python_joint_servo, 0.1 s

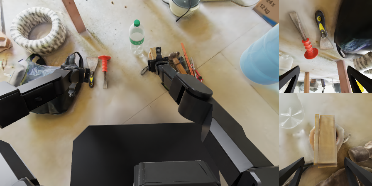R joints -43 -4 78 -8 -71 -5 5, 574 -102 45, 64 11 -76, 16 -99 0, 75. L joints 53 -50 -96 83 -93 -26 22, 463 310 178, 45 -8 -89, 18 98 0, 87. Camera 156 42 951, 24 -4 -97, -4 -100 3
right.servo_j([-0.750, -0.068, 1.363, -0.137, -1.235, -0.080, 0.082])
right.gripper.move(0.075)
left.servo_j([0.921, -0.866, -1.681, 1.453, -1.617, -0.459, 0.380])
left.gripper.move(0.087)

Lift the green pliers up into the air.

right.servo_j([-0.759, -0.070, 1.359, -0.127, -1.236, -0.058, 0.069])
right.gripper.move(0.076)
left.gripper.move(0.088)
